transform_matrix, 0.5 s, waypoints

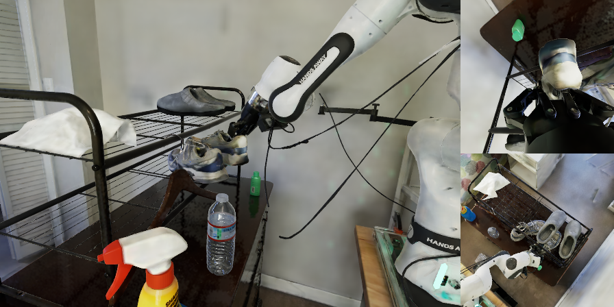R 597 -186 227, 54 -20 -82, 37 93 1, 29. Camera 293 682 443, 33 -90 -28, -93 -35 5
matrix: -0.760 0.366 0.537 0.597 0.308 0.931 -0.198 -0.186 -0.572 0.015 -0.820 0.227; gripper: 0.029

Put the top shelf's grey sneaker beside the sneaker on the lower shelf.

matrix: -0.760 0.370 0.534 0.599 0.313 0.929 -0.197 -0.185 -0.569 0.017 -0.822 0.223; gripper: 0.043
